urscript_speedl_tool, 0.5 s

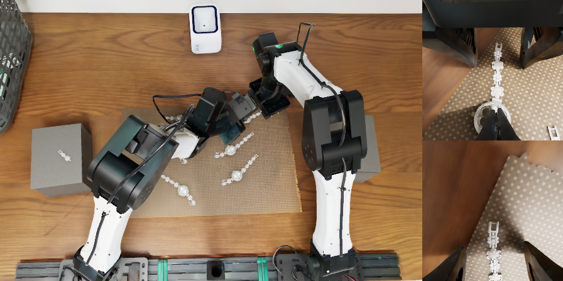R 175 888 435, 1 100 -3, 47 -3 -88, 43. L 117 880 403, 71 57 41, 50 0 -86, 1. Camera 903, 3 93 36, 100 -3 0

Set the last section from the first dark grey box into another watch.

speedl(in_tool([0.004, -0.001, -0.032, 0.02, 0.00, 0.00]), a=5) # right
rq_move(141) # right
speedl(in_tool([0.042, -0.001, -0.005, 0.00, 0.01, 0.00]), a=5) # left
rq_move(253) # left
